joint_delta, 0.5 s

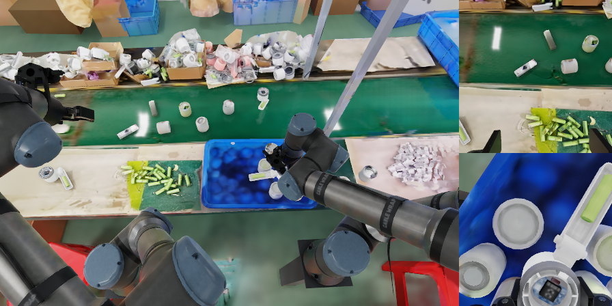R joints -50 -77 -138 -55 90 -86, 334 -245 93, 0 0 -100, 81 58 0, 56. L joints -44 -52 -110 -86 70 41, 370 413 426, 48 1 -88, 2 -100 0, 87. Camera -98 -22 975, 51 -1 -86, -5 -100 -2

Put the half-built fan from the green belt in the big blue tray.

R500472479549500501483 L500500500500500500501
